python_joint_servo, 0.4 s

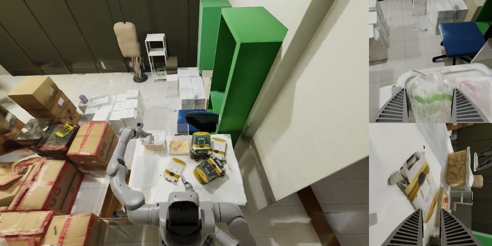R joints -92 -26 -40 -127 -96 -25 13, 332 22 85, 83 35 -43, 40 16 90, 32. L joints -10 47 49 -62 -62 62 -7, 738 358 172, 54 -14 -83, -17 -98 6, 84. Camera -113 -15 1388, 63 0 -78, -2 -100 -2
right.servo_j([-1.610, -0.457, -0.706, -2.209, -1.670, -0.435, 0.232])
right.gripper.move(0.032)
left.servo_j([-0.182, 0.825, 0.863, -1.077, -1.076, 1.077, -0.122])
left.gripper.move(0.084)

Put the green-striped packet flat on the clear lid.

right.servo_j([-1.625, -0.488, -0.687, -2.250, -1.657, -0.426, 0.243])
right.gripper.move(0.034)
left.servo_j([-0.184, 0.829, 0.854, -1.084, -1.085, 1.086, -0.115])
left.gripper.move(0.076)
